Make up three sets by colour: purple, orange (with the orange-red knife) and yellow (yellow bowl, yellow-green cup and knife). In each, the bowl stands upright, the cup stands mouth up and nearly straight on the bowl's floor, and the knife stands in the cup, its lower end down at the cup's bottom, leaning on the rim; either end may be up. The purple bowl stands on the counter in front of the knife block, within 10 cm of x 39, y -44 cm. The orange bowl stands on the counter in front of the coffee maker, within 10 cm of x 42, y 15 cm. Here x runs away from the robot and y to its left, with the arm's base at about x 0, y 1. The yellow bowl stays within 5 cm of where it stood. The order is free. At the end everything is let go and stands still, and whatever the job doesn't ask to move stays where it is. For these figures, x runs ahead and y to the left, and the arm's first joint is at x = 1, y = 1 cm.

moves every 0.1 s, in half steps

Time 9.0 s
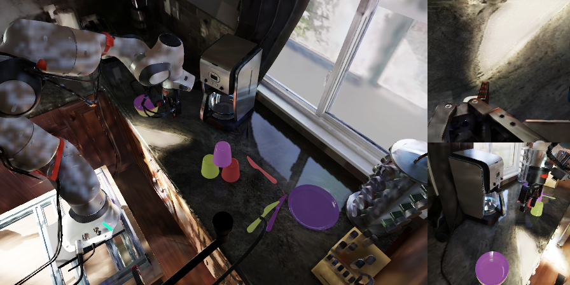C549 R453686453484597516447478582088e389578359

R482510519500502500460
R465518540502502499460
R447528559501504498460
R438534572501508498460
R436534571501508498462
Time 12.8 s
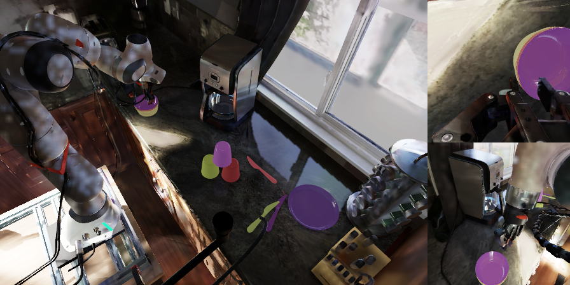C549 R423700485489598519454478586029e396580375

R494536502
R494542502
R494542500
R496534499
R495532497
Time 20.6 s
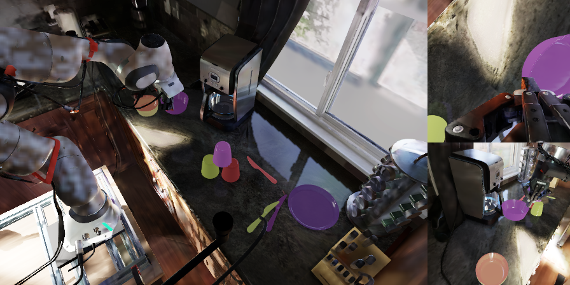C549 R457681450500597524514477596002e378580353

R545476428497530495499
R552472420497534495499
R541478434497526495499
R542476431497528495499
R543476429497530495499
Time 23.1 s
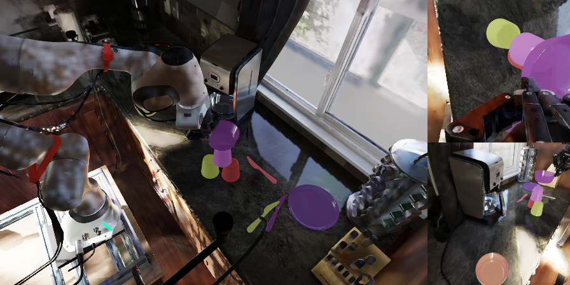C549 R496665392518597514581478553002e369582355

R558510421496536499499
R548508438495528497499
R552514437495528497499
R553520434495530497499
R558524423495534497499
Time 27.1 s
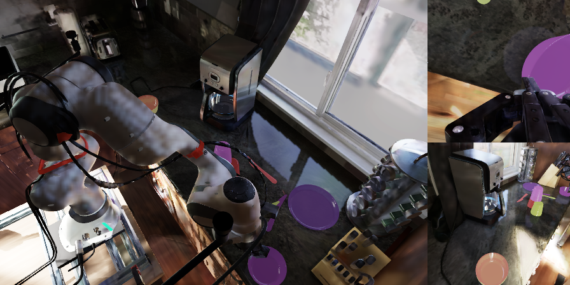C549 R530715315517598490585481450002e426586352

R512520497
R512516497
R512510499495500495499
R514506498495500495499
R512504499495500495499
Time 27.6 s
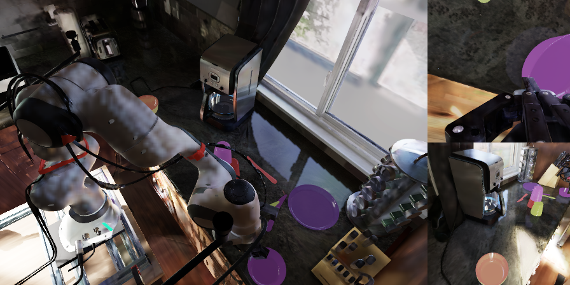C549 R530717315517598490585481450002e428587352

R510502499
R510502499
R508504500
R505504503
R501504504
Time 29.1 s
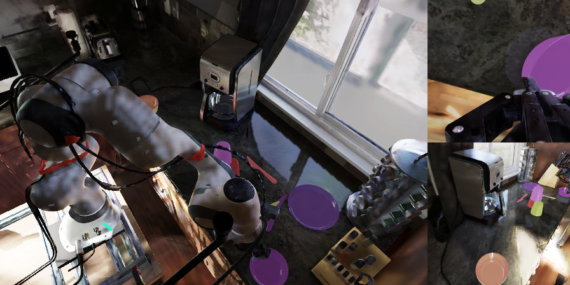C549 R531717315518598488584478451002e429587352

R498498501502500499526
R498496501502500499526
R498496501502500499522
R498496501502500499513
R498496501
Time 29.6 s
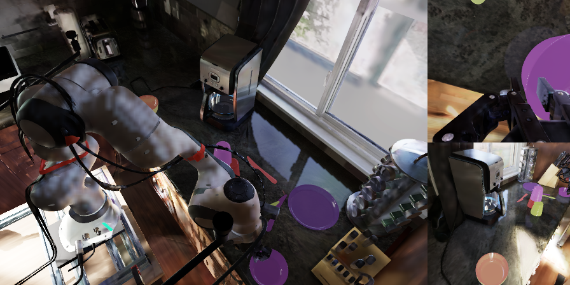C549 R531717315518598488584478451027e429587352

R498496501
R498496501
R498498501
R496498501
hold
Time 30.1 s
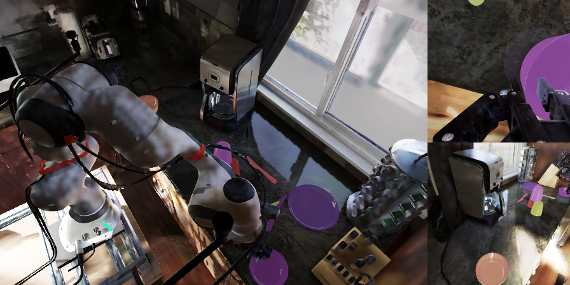C549 R531717315519598488584478450027e428587352

R496500501
hold
hold
hold
hold
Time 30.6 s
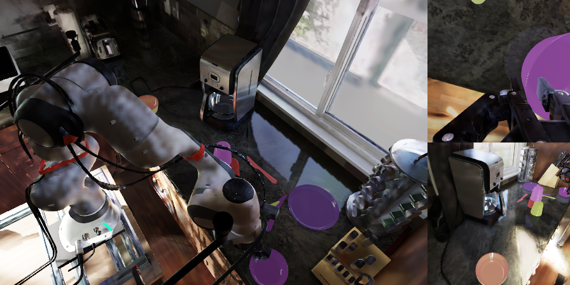C549 R531717315519598489584478450027e427587352

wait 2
R501470502
R499438502
R481418532501498502500
R464408559
R451426581499496504500
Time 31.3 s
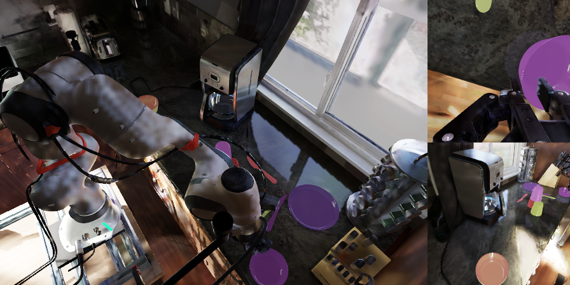C549 R529706319519598490585479451027e420584353

R441450590
R436468589497498505500
R451484565
R454488560497500503500
R454490562
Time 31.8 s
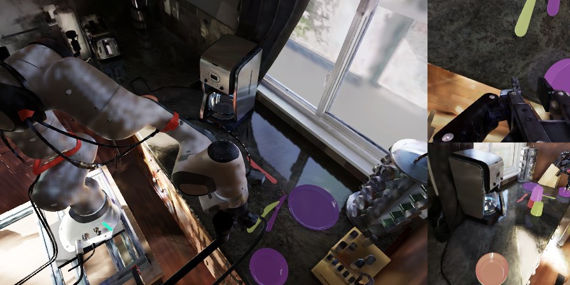C549 R520701334517598492587481455027e407580357

R450488571499500502500
R459490558
R456488561
R455488564496502501500
R451488575
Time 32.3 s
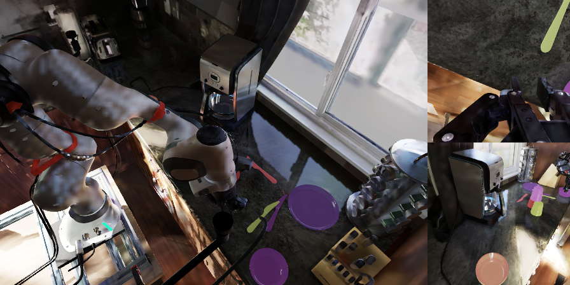C549 R512700347516599493588483457027e399579359

R460488560496502501500
R460488560496502501500
R458488563498500501500
R455490572
R464490559
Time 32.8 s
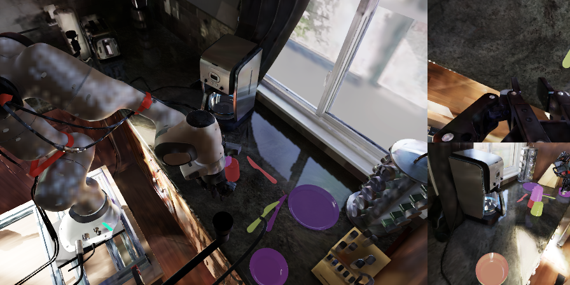C549 R504699359514599493590484459027e391578361

R461490564498502501500
R458490569501500502500
R455490580
R464490567
R462490570502502501500
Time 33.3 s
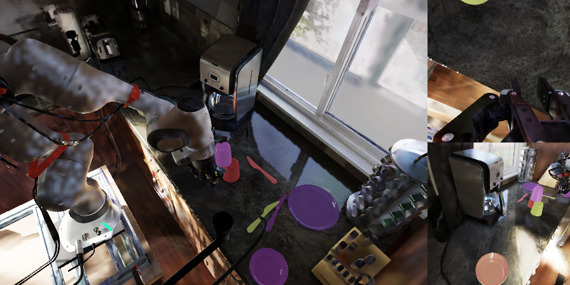C549 R496698372513599493591485462027e384579362

R461490572502500501500
R458490583503498503500
R466490569
R465490573502500501500
R464490576503498503500
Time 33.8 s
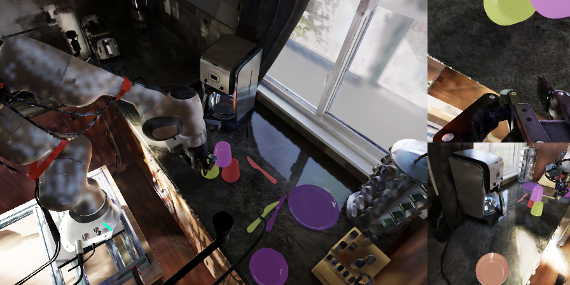C549 R489698384511599494593488466027e379579362

R458490585505496503500
R467490571
R465490573503498503500
R462490578503496505500
R459490589504494507500
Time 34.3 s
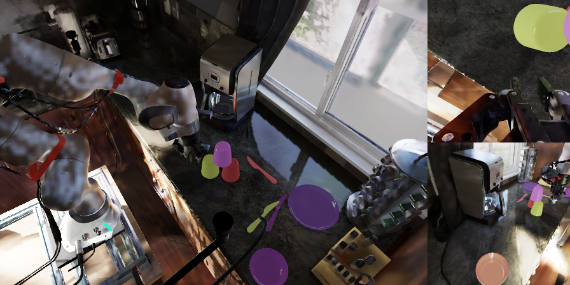C549 R481698397508600496596491472027e376580361

R470490574503496505500
R471488578503494505500
R472488584504492507500
R467486595504490509500
R476488581504492507500
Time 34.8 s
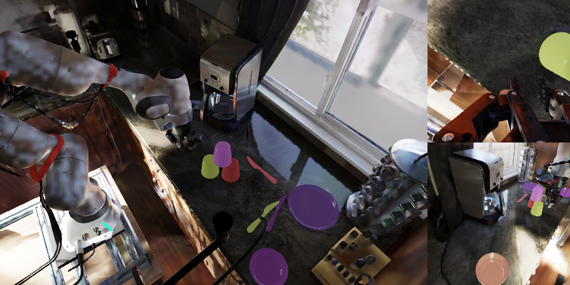C549 R473698409504600498598495480027e376580361

R477490585503490512500
R476494591504486514500
R473496602504482515500
R482498589504484514500
R482498589504482515500
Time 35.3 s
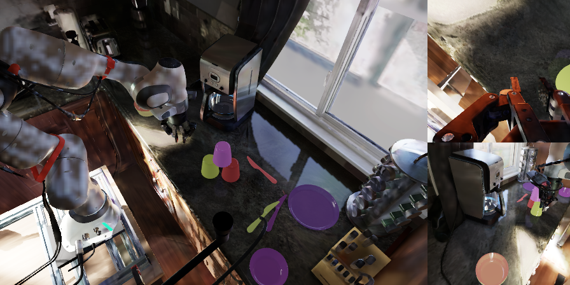C549 R467698422499600499600501490027e379579361

R479500594503480518500
R475500604503478520500
R482500589502482516500
R481500594502484514500
R480502596502484514500
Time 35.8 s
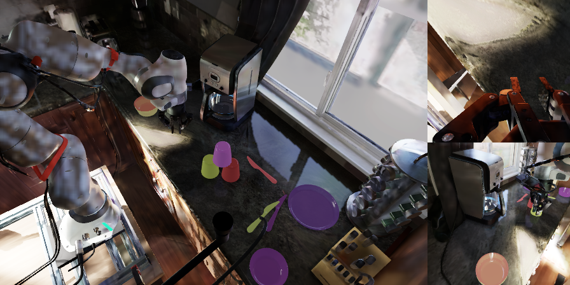C549 R461698435491600499600509503027e386579365

R472502607502484514500
R480500590501488512500
R479502592501488512500
R477502595499490513500
R471502605499490513500
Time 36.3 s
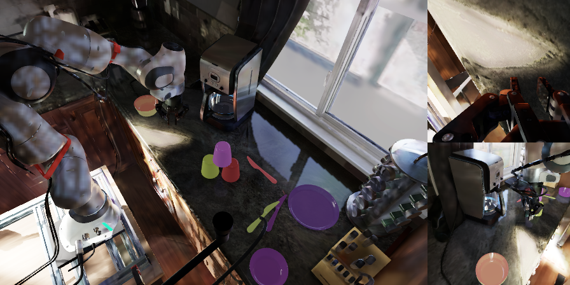C549 R455699449486599498598514514027e393579369

R478502590499494511500
R477504593498498509500
R478506597498498509500
R473506604498498509500
R481504588498500507500
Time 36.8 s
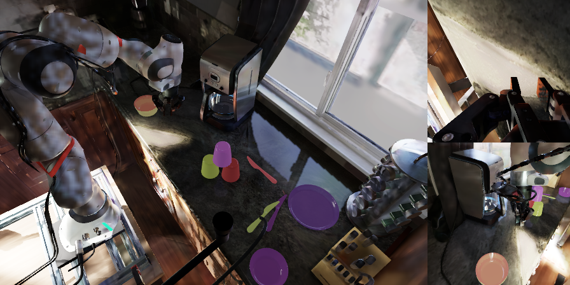C549 R448699463482598498596518520027e400580375

R482506589495500505500
R481508592495500503500
R477508601494500502500
R485508585
R483510587494502502500
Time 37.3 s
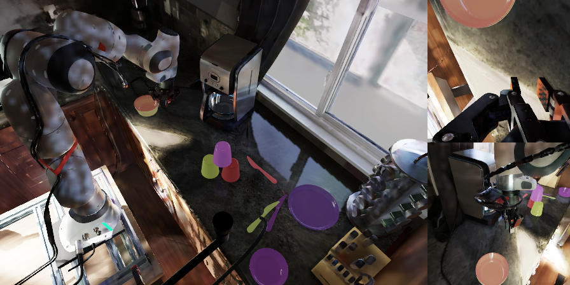C549 R441699477479598498595521523027e407583381

R484510591494502502500
R481512600494502502500
R479514601494502502500
R482514596494504500500
R490514579494504500500
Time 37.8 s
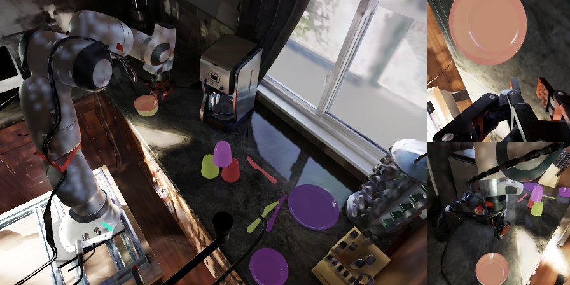C549 R435699490477597497594523525027e413587389

R495514569496506499500
R499514560495506497500
R503514551495506497500
R503512545495506497500
R504512540495506497500
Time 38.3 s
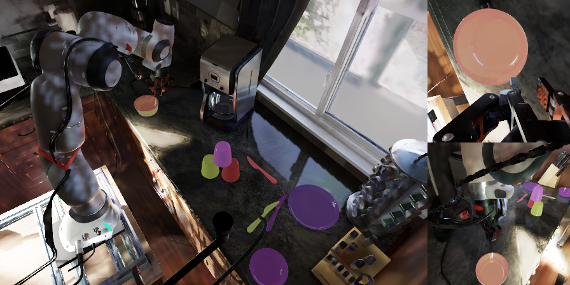C549 R432700498476597497594524526027e416590393

R505512536495506495500
R505512534495506495500
R504514532495506495500
R506514531495506495500
R508514529495506495500
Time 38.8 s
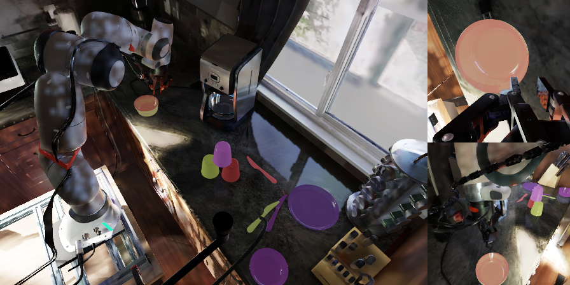C549 R431700501476597497594524526027e417591395

R509514525495506495500
R512514522495506495500
R513514519495506495500
R513512517495506495500
R512512515495506495500
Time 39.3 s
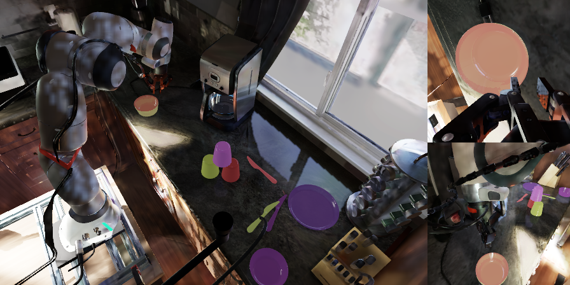C549 R430700502477597496594524526027e417592396

R512512515495506495500
R510512514495506497500
R509510510
R506506507
R505502503
